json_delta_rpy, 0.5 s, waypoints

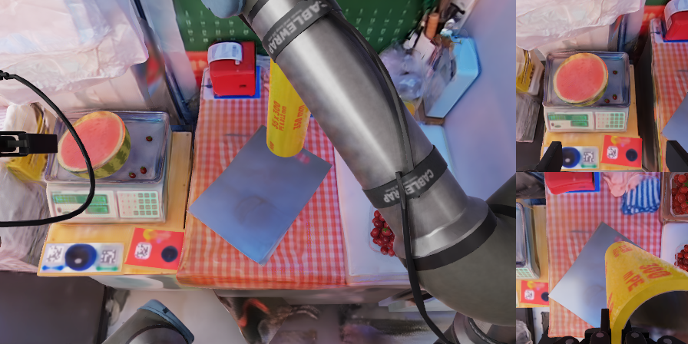R 565 -33 443, 0 0 -100, 0 -100 0, 10. L 377 363 423, 49 -1 -87, 0 -100 1, 88. Camera 73 4 955, 43 -1 -90, -1 -100 0

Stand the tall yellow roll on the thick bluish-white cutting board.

{"right": {"position": {"x": -5.3, "y": -149.6, "z": 11.6}, "rotation": {"roll": -0.1, "pitch": 0.0, "yaw": 0.0}, "grip": 0.00}}
